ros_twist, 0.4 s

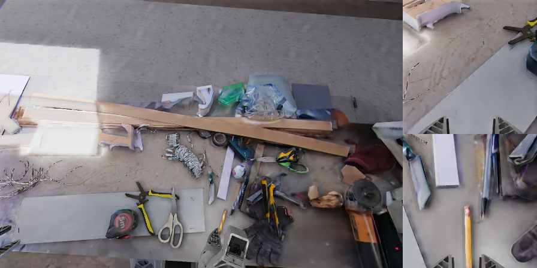R 371 -135 80, 32 -13 -94, -36 -93 0, 21. L 380 410 154, 48 -47 -74, -70 -72 0, 38. Camera 436 -53 706, 38 -4 -92, -1 -100 4

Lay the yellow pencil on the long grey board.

right_twist: {linear: {x: 0.057, y: -0.024, z: -0.088}, angular: {x: 0.00, y: 0.02, z: 0.05}}
right_gripper: {position: 0.021}
left_twist: {linear: {x: 0.000, y: 0.000, z: 0.000}, angular: {x: 0.00, y: 0.00, z: 0.00}}
left_gripper: {position: 0.038}
